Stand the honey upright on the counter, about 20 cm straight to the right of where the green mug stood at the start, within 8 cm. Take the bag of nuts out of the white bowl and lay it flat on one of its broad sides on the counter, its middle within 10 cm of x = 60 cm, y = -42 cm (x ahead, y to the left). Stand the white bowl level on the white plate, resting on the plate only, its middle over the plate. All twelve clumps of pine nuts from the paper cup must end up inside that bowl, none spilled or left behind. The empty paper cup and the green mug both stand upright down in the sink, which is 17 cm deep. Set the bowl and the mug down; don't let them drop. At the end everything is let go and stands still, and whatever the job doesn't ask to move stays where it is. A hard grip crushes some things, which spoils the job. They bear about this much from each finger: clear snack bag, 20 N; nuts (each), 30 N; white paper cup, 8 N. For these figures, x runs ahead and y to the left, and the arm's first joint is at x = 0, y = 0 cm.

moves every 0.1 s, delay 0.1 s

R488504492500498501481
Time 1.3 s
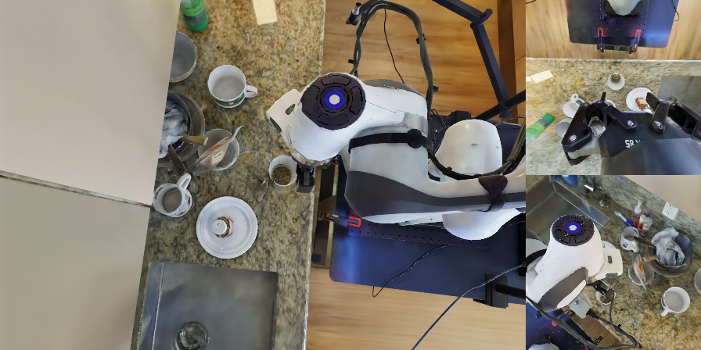C581 R523674285502600501490502400088e640592270

R477509484501497503482
R466513476501495504485
R460515471501495504494
R458516470501495504500
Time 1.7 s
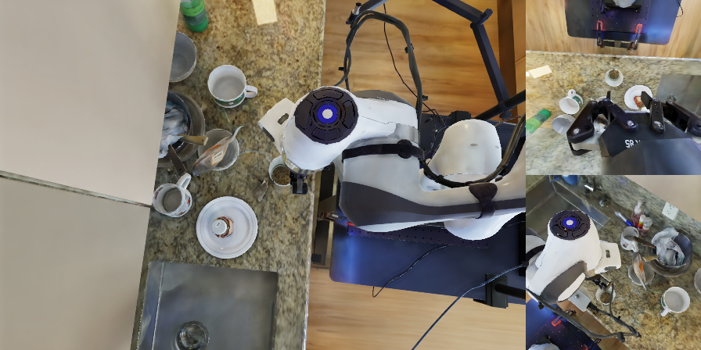C581 R518677281499600503494503400069e636591271

R456515470500495504500
R455514470500496504500
R455514470499496504500
R455515470499496504500
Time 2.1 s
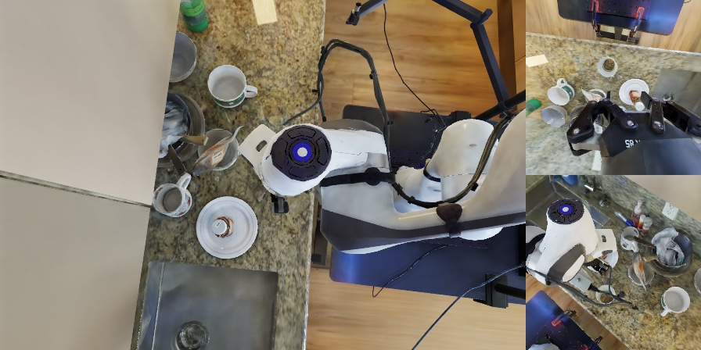C581 R507682273494600504500504400069e627588271

R456515471499496503500
R456516471499496503500
R456517471499496502500
R457518473499497502500
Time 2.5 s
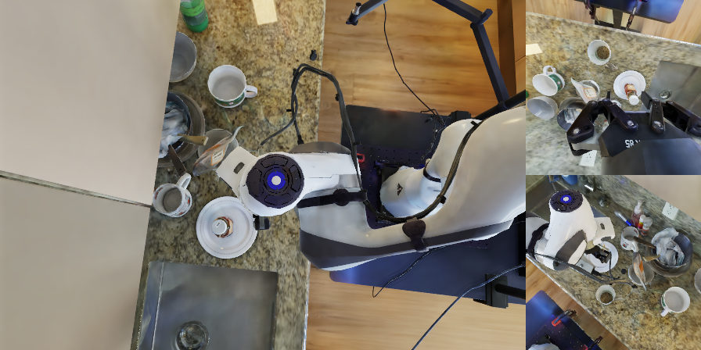C581 R496687266491599504505504400069e616587271

R457520473498497501500
R457521474499496500500
R459520476499496500500
R467515482
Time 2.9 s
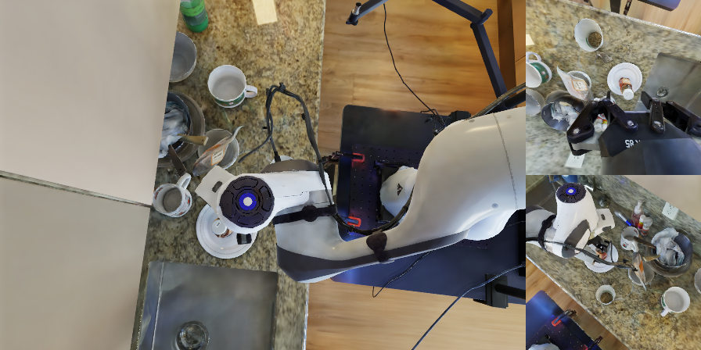C581 R485693258490599502510503401069e604587271

R473516486500498498500
R478515490500498496500
R480514492500498496500
R483513493501498495500
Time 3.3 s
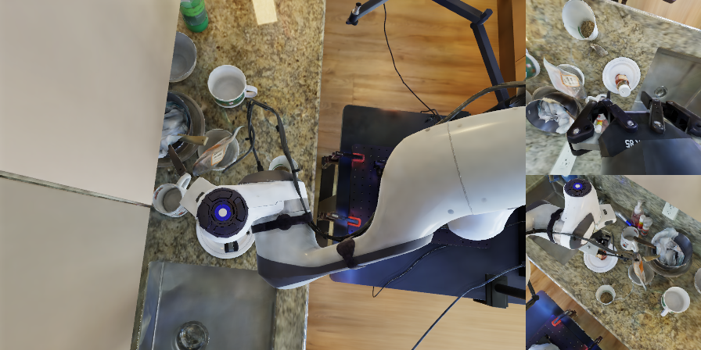C581 R479698254492600500512501401069e594589271

R486511494501498495500
R489508495501498495500
R491506496501498496500
R492505497501498496500
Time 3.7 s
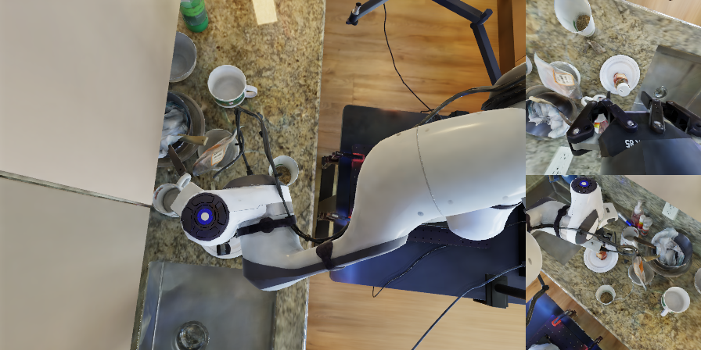C581 R476702252495600499513500401069e587590271

R493505497501498496500
R494504497501497496500
R496502498501498496500
R497500499502498497500
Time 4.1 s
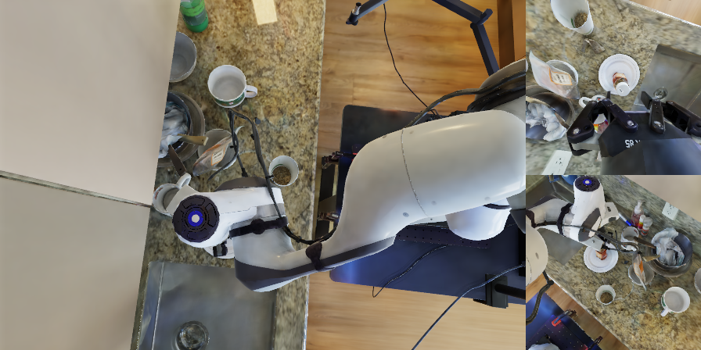C581 R474705251498600499513499401069e584592271

R498499500502498498500
R498498501502498498500
R499498501502498498500
R499498501
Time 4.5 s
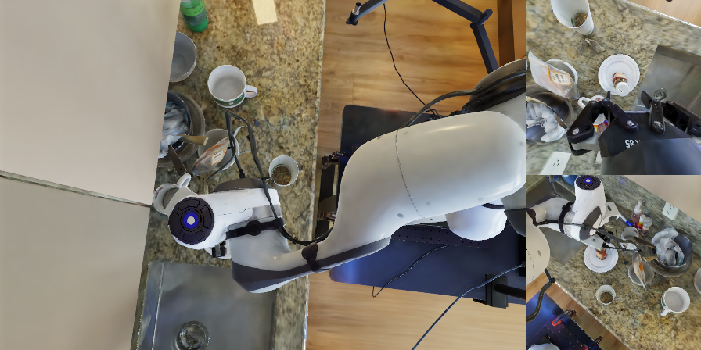C581 R474705251499600499514499401069e583592271

hold
hold
hold
hold
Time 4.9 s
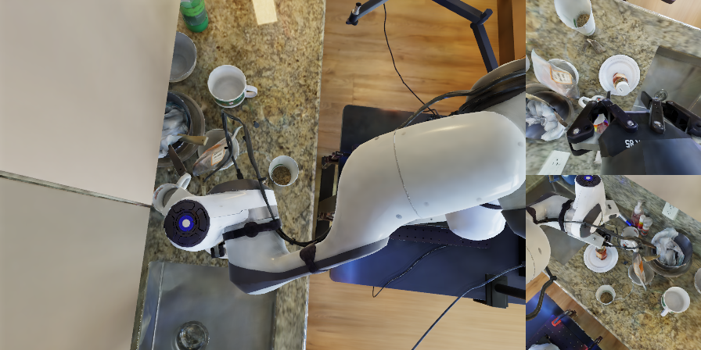C581 R473704251500600500515500401069e582592271

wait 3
R496512499
R493523499
R491525498
R490528498
R490526498
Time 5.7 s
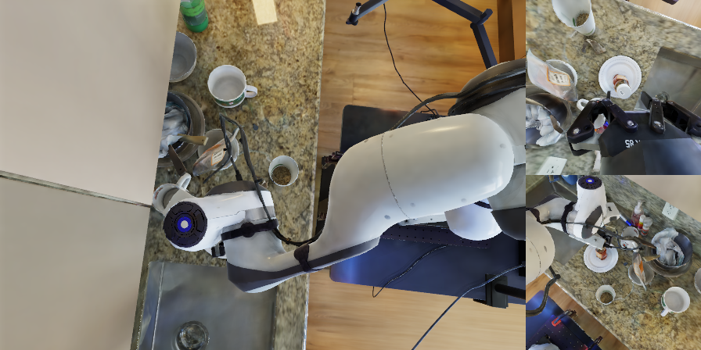C581 R473709251502600501516500401069e579594271

R491523498499501503500
R492519499499501503500
R494516499499501503500
R495513500499501503500
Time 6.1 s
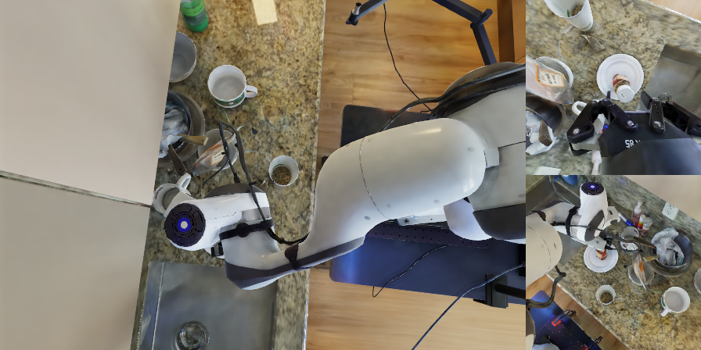C581 R472716251503600500516500401069e575595271

R495512500500501503500
R496511501500501503500
R496512501500501503500
R496510500500502503500
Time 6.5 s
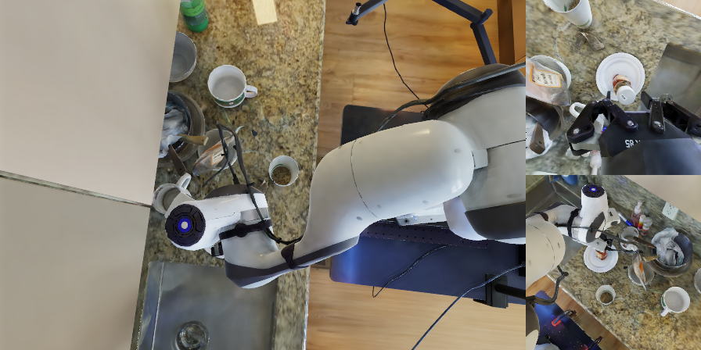C581 R472719250503600500516500401069e573596271

R496508500499502503500
R497505500499502503500
R497503501500502503500
R497502501500502503500
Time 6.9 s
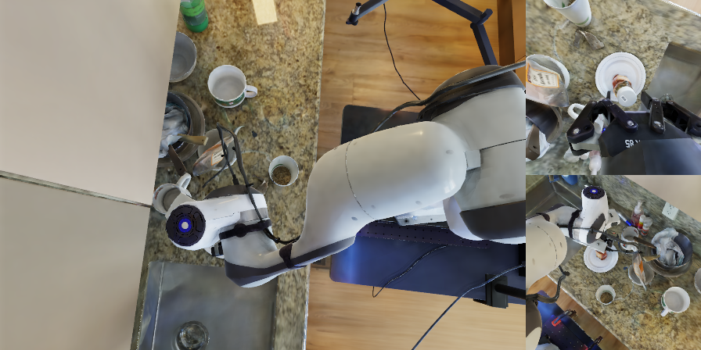C581 R472721250503600500517500401069e572597271

R497502501500502503500
R499502501500502503500
R501502502
R502502502
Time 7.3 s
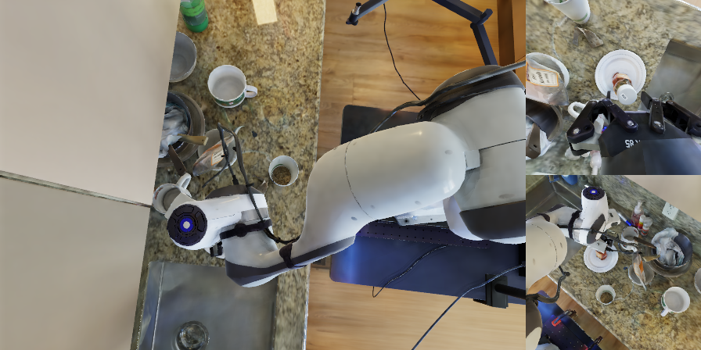C581 R470721250501600500516500401069e572597271

R502500501
R502498500
R501497500
R501497500
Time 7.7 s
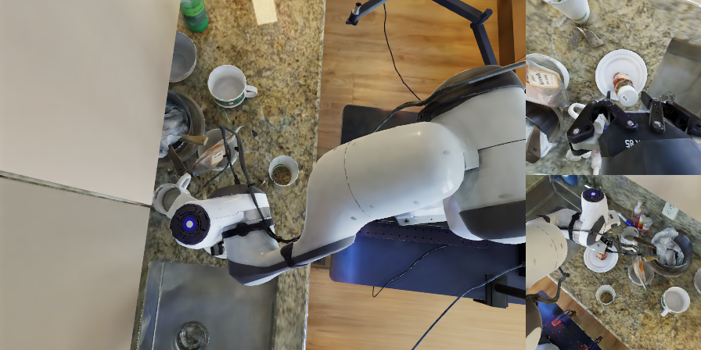C581 R471722250500600500515500401069e572597271

R501497500
R501497501
R501498501500500500460
R502499501500500500460
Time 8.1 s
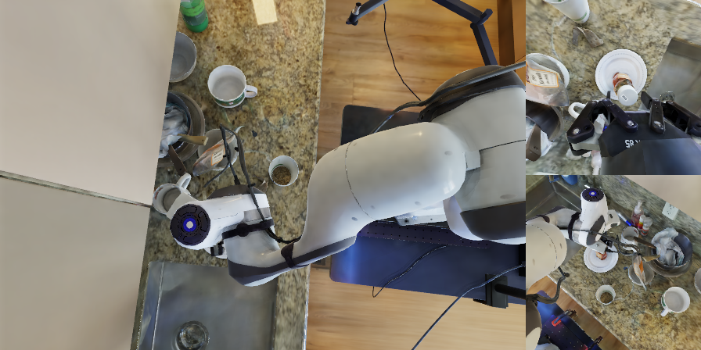C581 R470721250499600500515500401068e572597271

R502500500500500500460
R501500500500500499460
R501500500500500500460
R500500500500500500460
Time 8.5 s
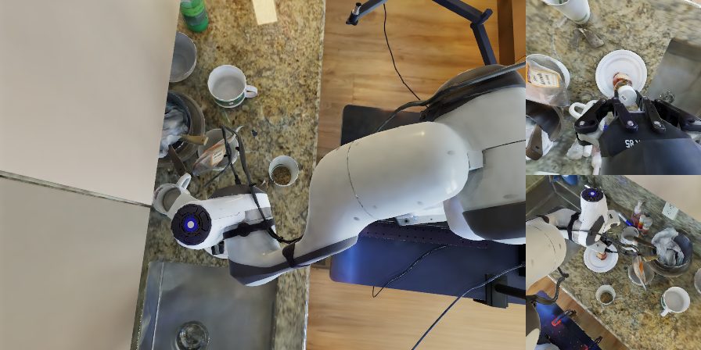C581 R471721251499600500515500401039e573597271

R500500500500500500461
R500500500500500500461
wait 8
R501485502
R502470505
R510456523500502500490
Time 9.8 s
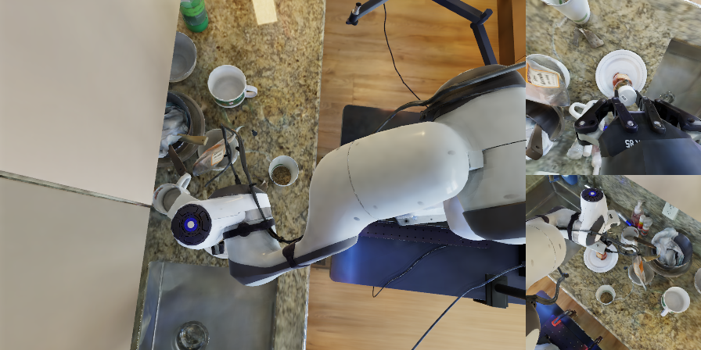C581 R471721251499600500515500401039e574596271

R519446539500504499490
R524451548499505499490
R526460547498504499490
R527469542497503499490
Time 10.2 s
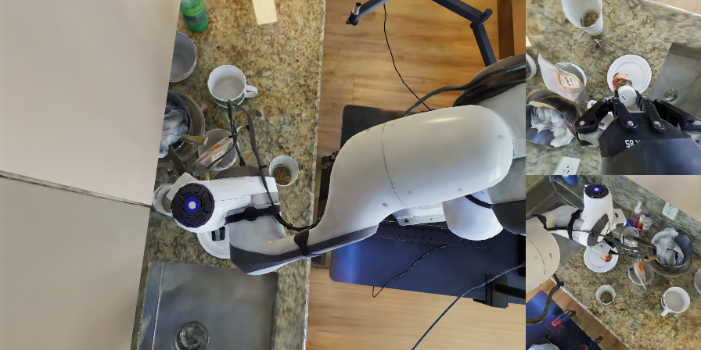C581 R474709262499600503510503401039e582592273

R526476537497503499490
R524479536497503499490
R523479535497503499490
R522479536496503499490
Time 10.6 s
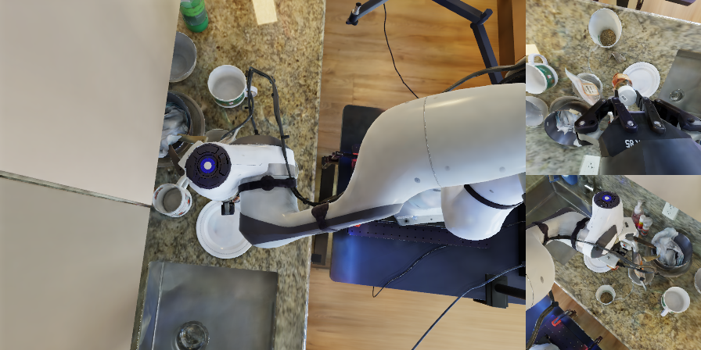C581 R480703276499600503505503400039e591589274

R521479537496504499490
R520479537496504499490
R519480537496504500490
R518480537496503500490
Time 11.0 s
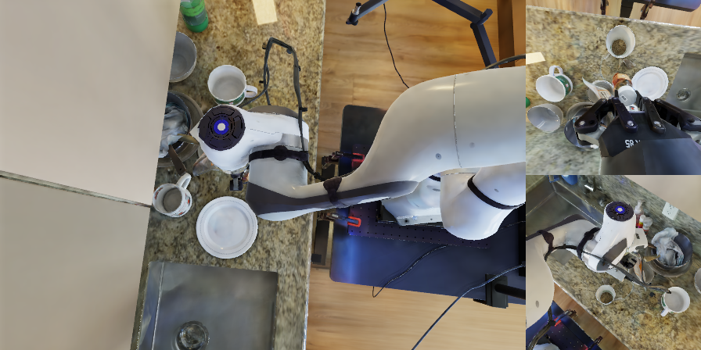C581 R486699289500600503499503400039e597588276

R517480537497503500490
R516481537497503500490
R515481538497504500490
R514482539497503500490
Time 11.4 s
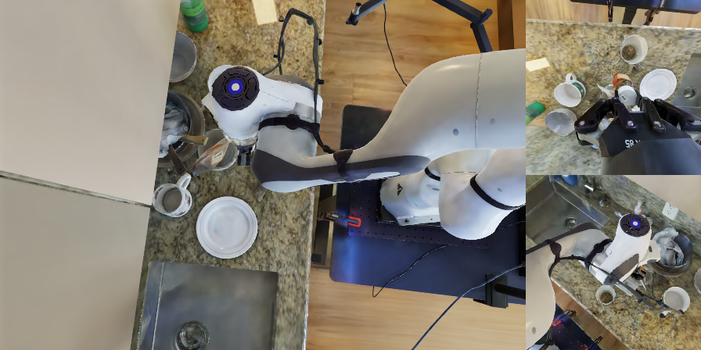C581 R492696302500600502493502400039e601587277

R512484541497503500490
R510485543498503500490
R508486543498503500490
R505486544498503499490
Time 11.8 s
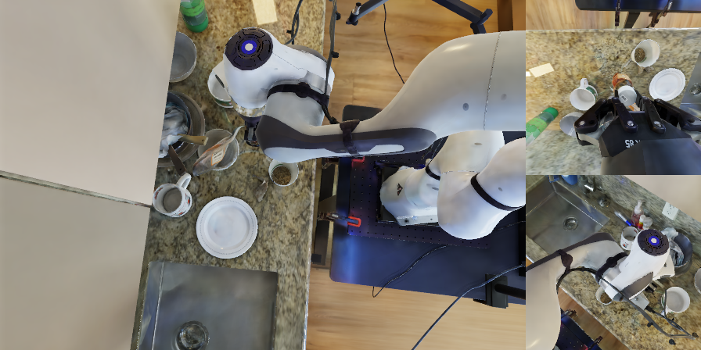C581 R496694315499600502487501401039e604587278

R502487546498503499490
R500488547498503499490
R496491549499503499490
R493495550499502499490
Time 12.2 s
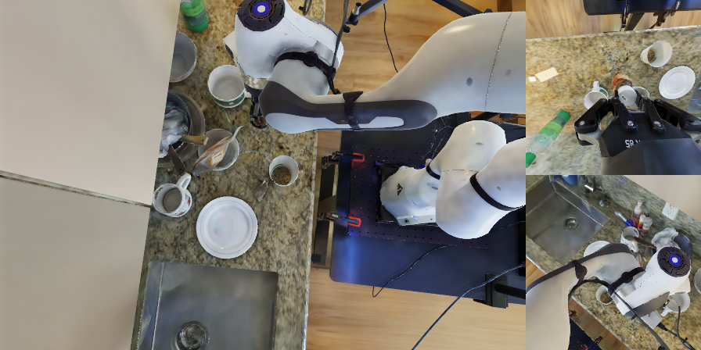C581 R500692329499600501481501402039e604587280

R491497551499502499490
R489499552498502499490
R488501552498502499490
R486502552498502499490
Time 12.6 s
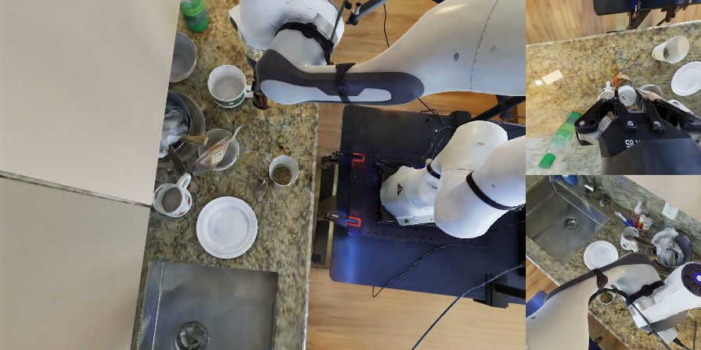C581 R502692343499600502476502403039e600588283

R484503551498502499490
R482504550497503499490
R481505550497503500490
R481506550497502500490
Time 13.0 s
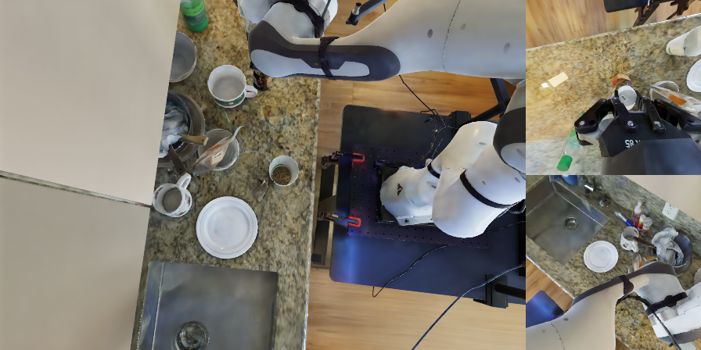C581 R502694358500600503472503404039e593590288

R481507550497502500490
R481508551497502500490
R482505540497501500490
R482506540497501500490
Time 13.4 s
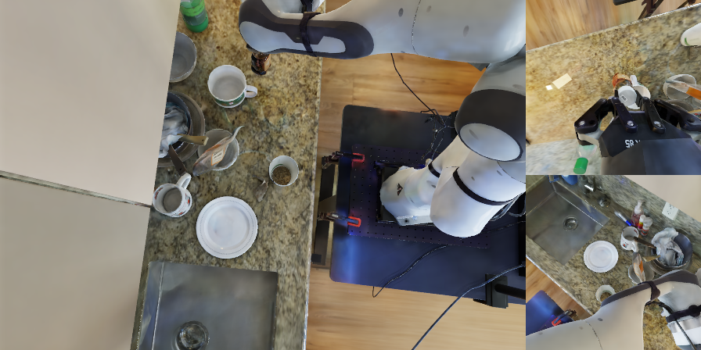C581 R500697372500600503467503406039e585594293

R481507541496501500490
R481509545496501500490
R480511549497501500490
R480514551497501500490
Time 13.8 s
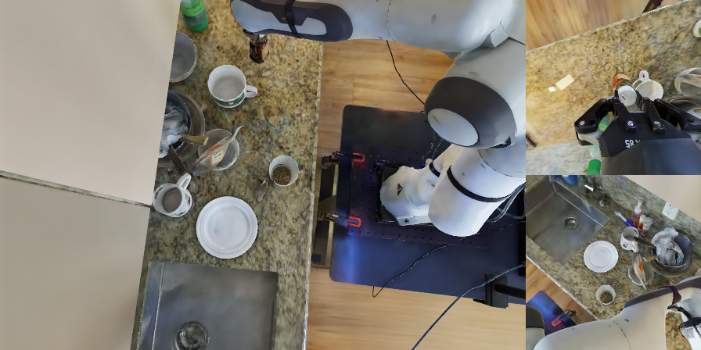C581 R499700383500600503464503407039e578598299

R479515550497501501490
R478517550497501501490
R478518550497501501490
R478518549497501501490
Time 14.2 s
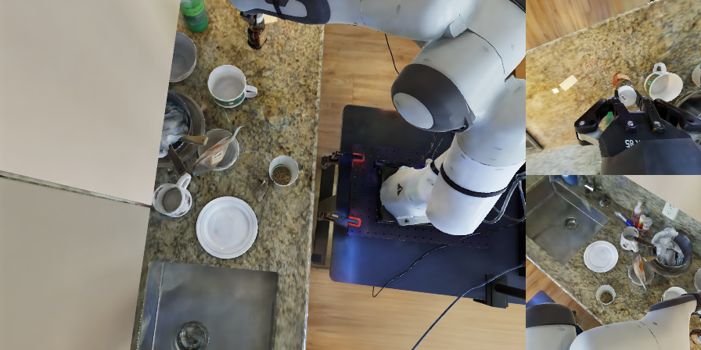C581 R497704397501600503460503408039e571606307

R478521548497501501490
R478523545497501501490
R478523540496501501490
R479520532496500501490
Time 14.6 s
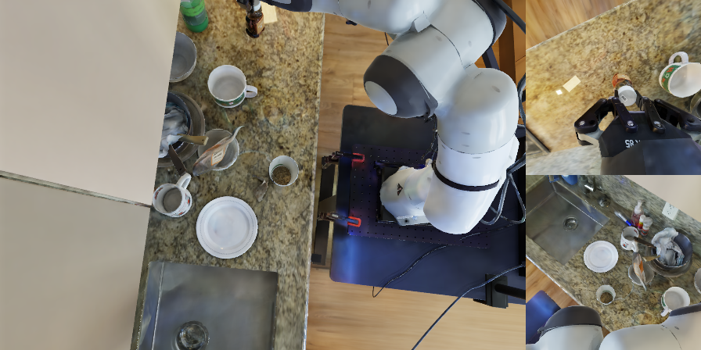C581 R496710410501600503456503410039e566615315

R481521522496499502490
R482520514497498502490
R484519507497498502490
R485516504497498502490
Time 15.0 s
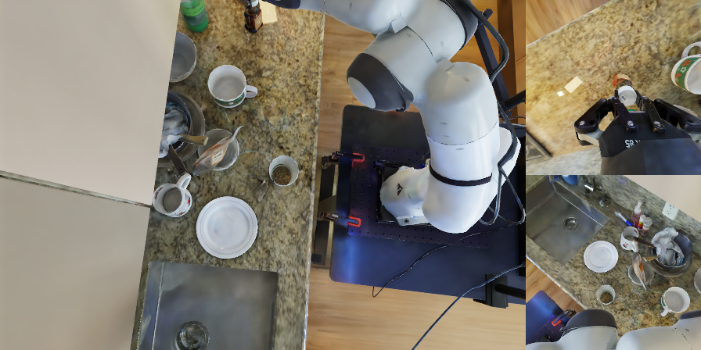C581 R494716417502600503454504411039e562623321

R486514503497498503490
R487512504497498503490
R487512504497498504490
R487512504497499504490
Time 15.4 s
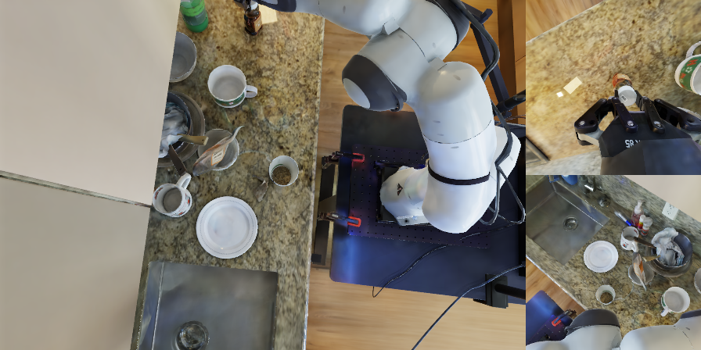C581 R494719418503600502454504411039e561626322

R487512504497498504490
R487510504497498504490
R486507503498498504490
R486505503498498504490
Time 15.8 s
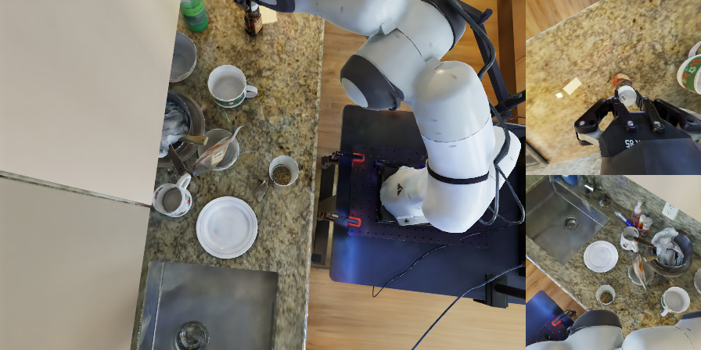C581 R494722418503600502454503411039e560627323

R486504502498498504490
R487504502498498504490
R487504502498498504490
R489504503498498503490
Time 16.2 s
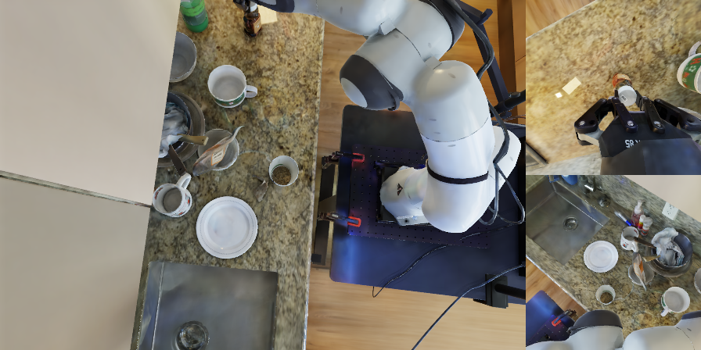C581 R493722418502600501454502411039e560628323

R493503503499498502490
R496502501
R499502499
R501502497
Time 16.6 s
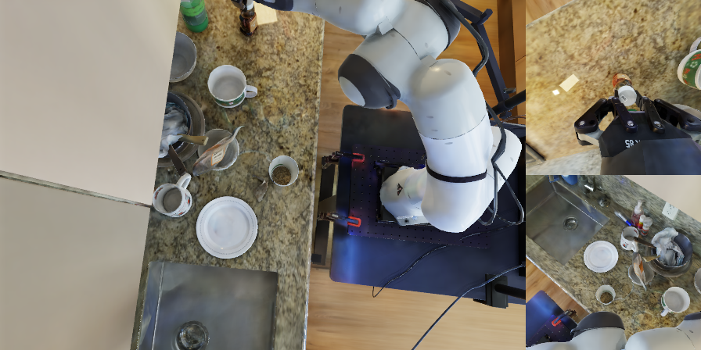C581 R490722420499600501456501410039e560630325

R502502497
R502502497
R502502497
R502502497
R502502497
R502502497
R502502497
R502502497499500500531
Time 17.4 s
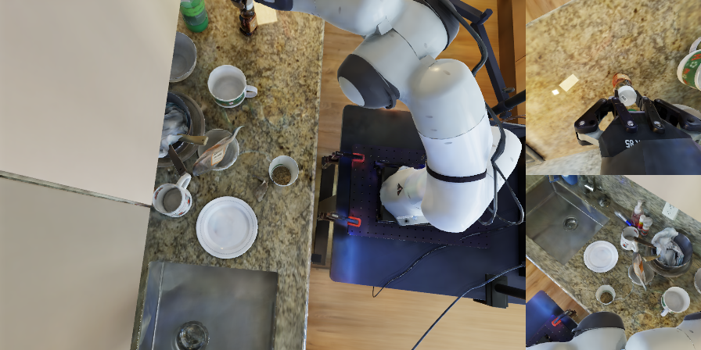C581 R490722420500600501456500410039e560631325

R502502497499500500531
R501502497499500500531
R500500500500500500523
R500497502501500500515
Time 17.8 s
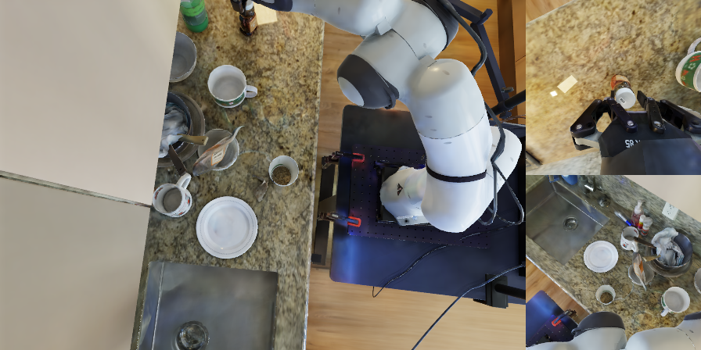C581 R490724418500600499456499410059e560631325

R500496503501501500506
R500495503
R500495503
R500495503
R500496502
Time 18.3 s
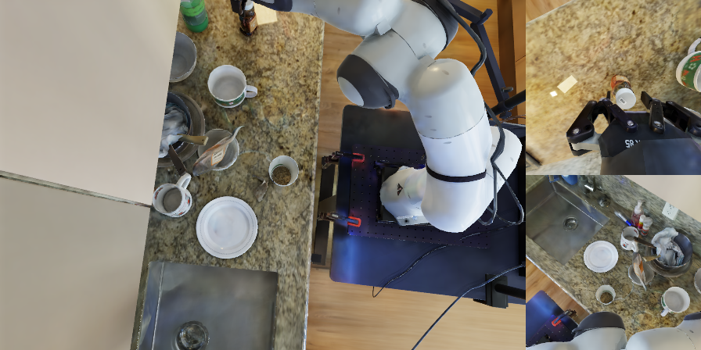C581 R490724419500600499456499410070e560631325

R500497501
hold
hold
hold
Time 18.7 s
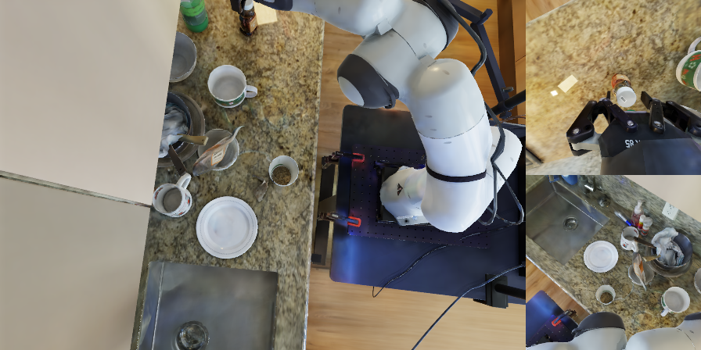C581 R490723419500600499456499410070e560631325

hold
hold
hold
R501487500
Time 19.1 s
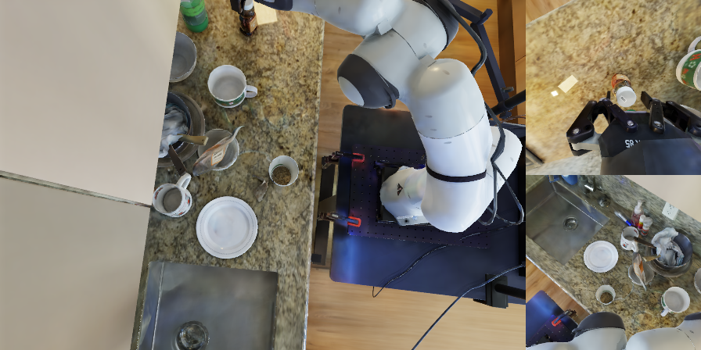C581 R490723419500600500455499411070e560631325

R501473500501500500500
R498464485502504504500
R495461470503508508500
R494471454502508507500
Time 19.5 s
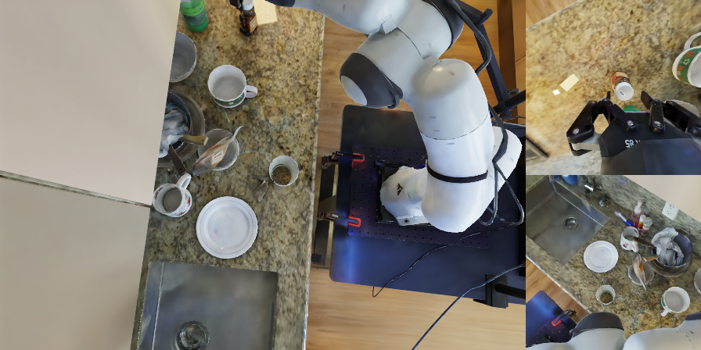C581 R489716419498600501453500412070e561627323

R494483445500506506500
R495493443499504505500
R496500445498503504500
R496503448498503504500
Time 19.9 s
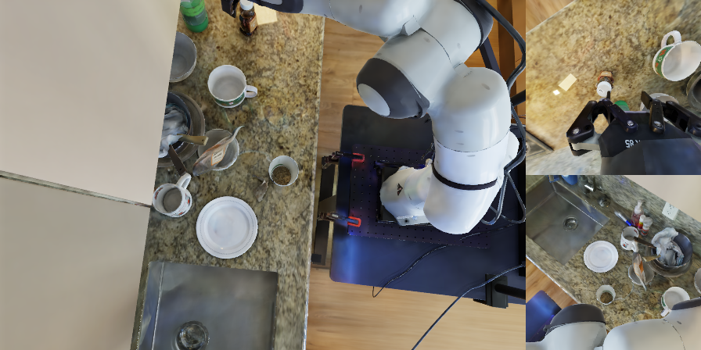C581 R485709405493600501448498415070e564616315

R495505449498501503500
R493506449498500502500
R492509449498497501500
R492511453499495500500
